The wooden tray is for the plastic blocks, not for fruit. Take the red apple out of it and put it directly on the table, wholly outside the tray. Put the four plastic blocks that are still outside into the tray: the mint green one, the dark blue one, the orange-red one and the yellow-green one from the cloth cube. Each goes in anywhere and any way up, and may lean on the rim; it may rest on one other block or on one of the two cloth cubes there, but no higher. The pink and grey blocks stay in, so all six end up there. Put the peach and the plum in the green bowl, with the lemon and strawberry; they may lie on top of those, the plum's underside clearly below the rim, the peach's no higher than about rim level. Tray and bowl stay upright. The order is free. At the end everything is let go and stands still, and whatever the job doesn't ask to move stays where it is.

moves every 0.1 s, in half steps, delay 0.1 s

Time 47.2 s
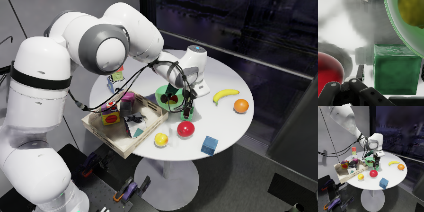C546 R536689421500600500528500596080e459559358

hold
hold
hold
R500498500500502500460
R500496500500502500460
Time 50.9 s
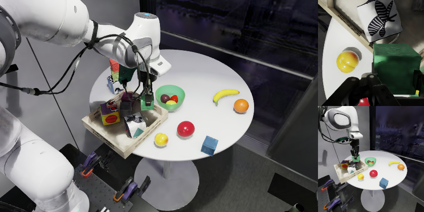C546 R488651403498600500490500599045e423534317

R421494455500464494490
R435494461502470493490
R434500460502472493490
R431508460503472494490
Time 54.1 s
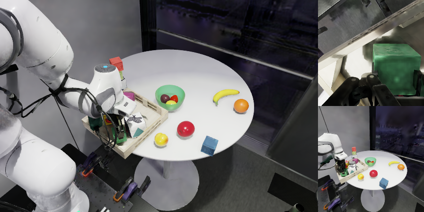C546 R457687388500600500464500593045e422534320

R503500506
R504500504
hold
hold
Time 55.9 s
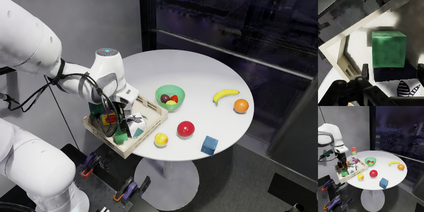C546 R462672390500600500466500594073e416534309

R562456468
R567484469497500503500
R574502471496502501500
R588512472496504501500
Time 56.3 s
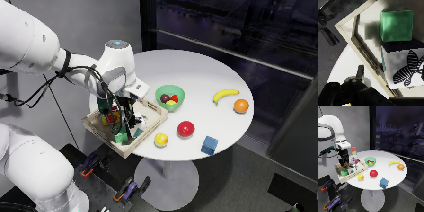C546 R472665387501600502471498596080e414535305

R575514478
R580524481496502501500
R586530484497502500500
R591536485497502500500
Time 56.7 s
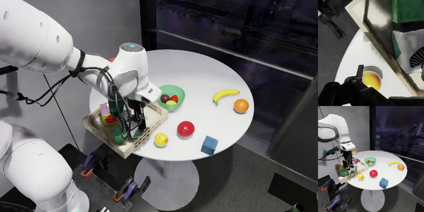C546 R482666384500600501476499597080e417534309

R581532486497502500500
R571536486
R561536490496498498500
R551534491
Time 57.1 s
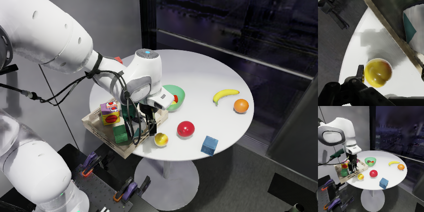C546 R492670382499600501480499598080e424534315

R544532492499498499500
R539526492
R534522493
R530518494
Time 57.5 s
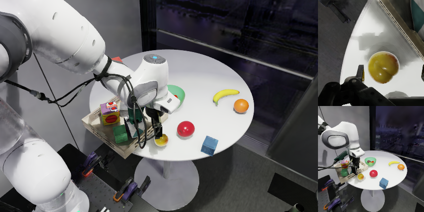C546 R498674381500600500481500598080e428535320

R527516494
R526516496500496500500
R524516494
R520512495
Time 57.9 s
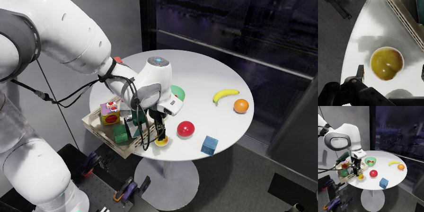C546 R500676381500600500481500598080e431535323

R514510498
R511506498
R509504498
R507502499
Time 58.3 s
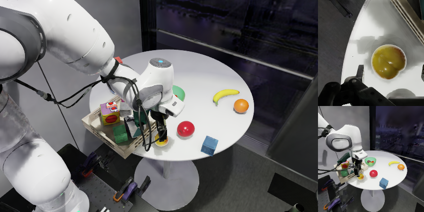C546 R502677381500600500482500598080e432536324

R507502499
R507502499
R504502499
hold
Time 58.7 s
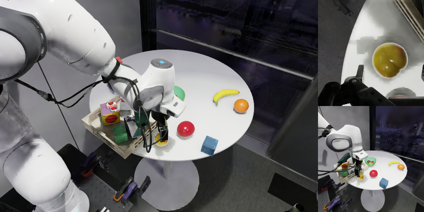C546 R503677380500600500480500598080e432536324

hold
R496500504
R497500503
hold
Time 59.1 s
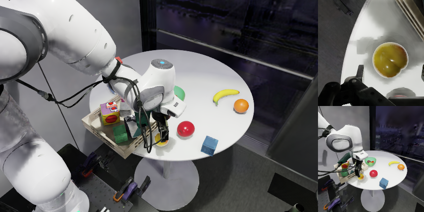C546 R503678380500600500479500598080e433536324

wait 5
R500506500
R499512499499502499500
R499530499
R499544499
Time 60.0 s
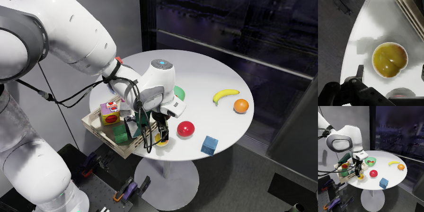C546 R503678380500600500479500598080e433536325

R496550498
R494550497
R494542497
R494534500
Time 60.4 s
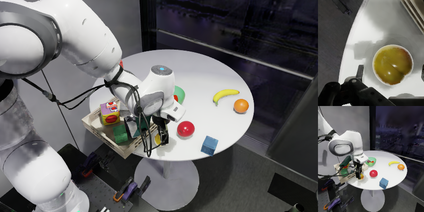C546 R503685380501600500480500598080e437537329

R494526500
R494522500
R494520500
R494522500
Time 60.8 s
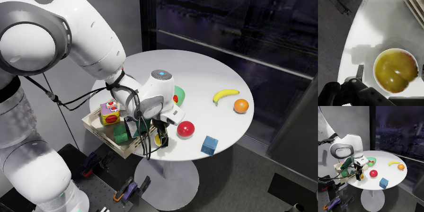C546 R503688380501600499481501598080e439538332

R494516500
R493512501
R493506501
R494502503
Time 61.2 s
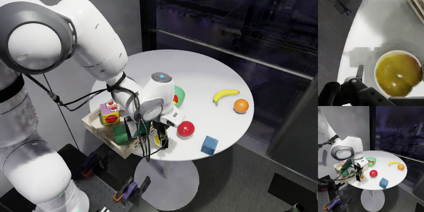C546 R503691380501600499481501598080e440539334

R494500503
R494500503
R494500503
R496500501
hold
